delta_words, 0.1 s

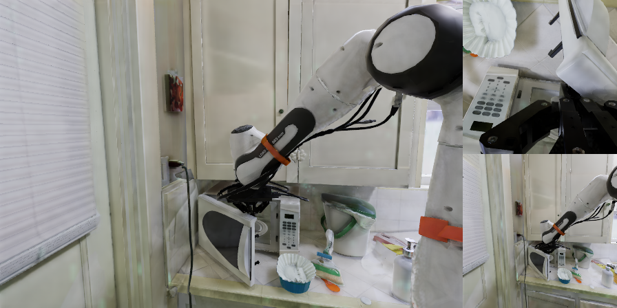R 78 319 786, 14 93 33, -98 8 19, 0. Camera 561, 0 11 99, 100 0 0

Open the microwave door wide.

R left 31 near 27 cw 1
